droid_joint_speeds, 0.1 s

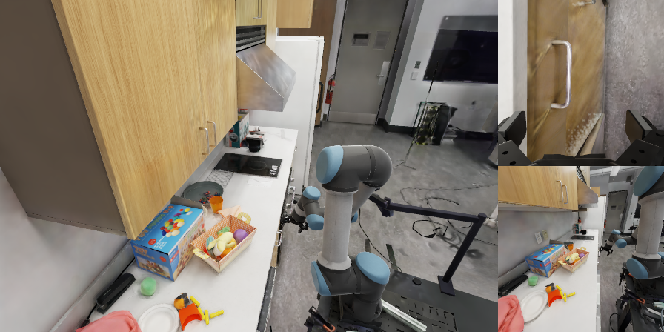R joints -253 -76 141 -168 -77 18, 307 -345 207, 28 -14 -95, -96 -3 -28, 85. Camera 282 697 1168, 21 -84 -49, -97 -24 0

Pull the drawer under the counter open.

[-0.07, 0.06, 0.05, -0.15, 0.02, 0.01, 0.00]
